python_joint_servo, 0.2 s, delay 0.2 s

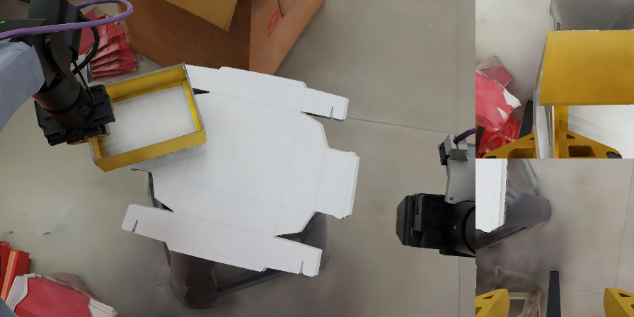R joints -2 74 55 -56 -1 -2, 261 -237 133, 27 0 -96, 1 -100 0, 56. L joints 5 113 83 -59 0 -18, 368 263 67, 2 0 -100, 40 -92 1, 3. Camera 118 7 700, 34 4 -94, 10 -99 0
right.servo_j([-0.031, 1.287, 0.964, -0.975, -0.011, -0.037])
right.gripper.move(0.056)
left.servo_j([0.092, 1.966, 1.452, -1.034, 0.003, -0.314])
left.gripper.move(0.003)

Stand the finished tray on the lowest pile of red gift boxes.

right.gripper.move(0.057)
left.servo_j([0.258, 1.921, 1.398, -1.063, 0.005, -0.523])
left.gripper.move(0.000)
